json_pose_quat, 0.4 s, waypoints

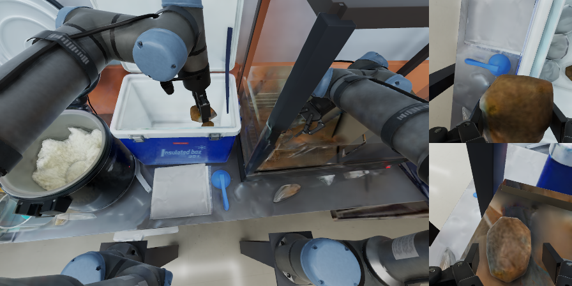R 436 -331 352, -26 59 -76, 91 41 1, 68. L 434 7 468, -12 -9 -99, 96 26 -14, 65. Camera 71 -1 942, 47 -5 -88, -5 -100 3
{"right": {"position": [0.436, -0.331, 0.352], "rotation": [0.285, -0.508, -0.790, -0.191], "gripper": 0.068}, "left": {"position": [0.434, 0.007, 0.468], "rotation": [0.021, -0.606, -0.792, 0.072], "gripper": 0.065}}

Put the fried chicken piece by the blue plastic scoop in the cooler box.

{"right": {"rotation": [0.286, -0.509, -0.789, -0.191]}, "left": {"position": [0.564, 0.020, 0.318], "rotation": [0.018, -0.455, -0.889, 0.041], "gripper": 0.054}}
